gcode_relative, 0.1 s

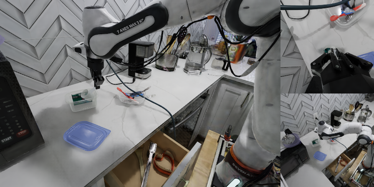R 678 141 112, 19 -6 -98, -93 32 -20, 16. Camera 155 508 446, 49 -70 -52, -80 -60 5

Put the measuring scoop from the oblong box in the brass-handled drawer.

G91 G1 X-11.3 Y3.5 Z13.6 A0.2 B0.1 C-1.4 S0.3
